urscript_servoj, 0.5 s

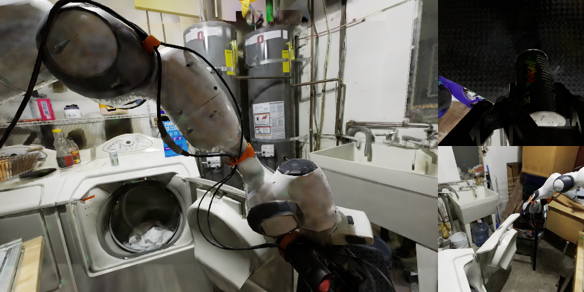R joints -26 66 -3 -84 25 173 -23, 657 -394 -168, 35 -18 -92, 46 89 0, 42. Camera 204 -483 254, 66 73 -17, 73 -68 -8
servoj([-0.4591, 1.1501, -0.0578, -1.4696, 0.4312, 3.0213, -0.3952])
rq_move(128)

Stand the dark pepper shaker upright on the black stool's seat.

servoj([-0.4657, 1.1899, -0.0587, -1.4236, 0.4335, 3.0432, -0.3874])
rq_move(249)
